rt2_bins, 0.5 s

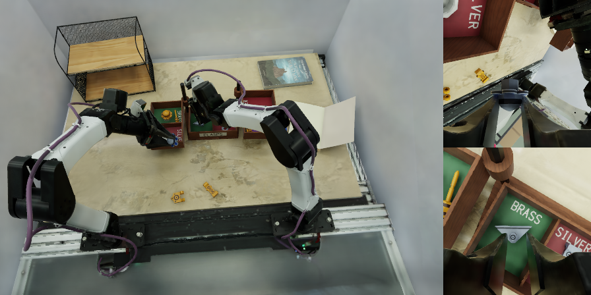R 418 5 75, 65 36 -67, 49 -87 1, 26. L 270 109 158, 17 -73 -66, 37 -57 73, 27. Camera -166 -35 902, 47 -3 -88, -8 -100 -1

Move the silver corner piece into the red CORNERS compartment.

0 128 128 128 129 128 127 181 142 135 125 152 176 177 254
